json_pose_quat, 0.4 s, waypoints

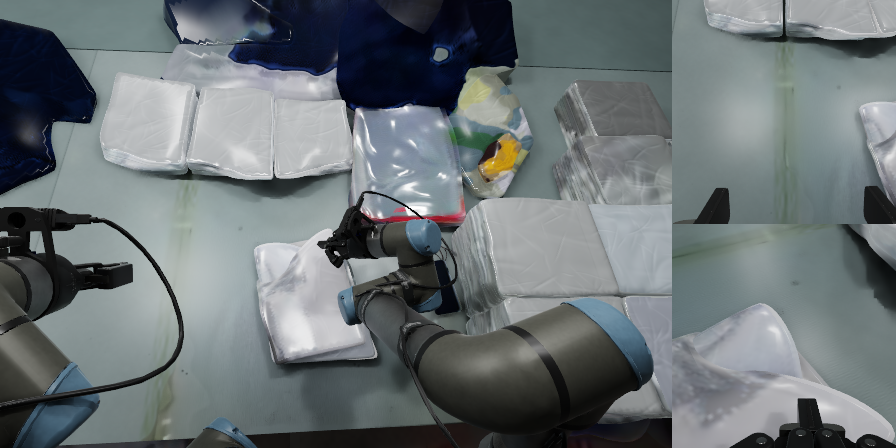R 566 -66 100, 28 65 -71, 91 -41 0, 0. L 379 313 435, 48 0 -88, 0 -100 1, 87. Camera 142 7 1051, 45 -10 -89, -5 -99 9
{"right": {"position": [0.566, -0.066, 0.100], "rotation": [0.210, -0.775, -0.503, -0.319], "gripper": 0.000}, "left": {"position": [0.379, 0.313, 0.435], "rotation": [0.002, 0.969, 0.003, 0.246], "gripper": 0.087}}

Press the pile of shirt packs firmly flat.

{"right": {"position": [0.566, -0.066, 0.086]}}
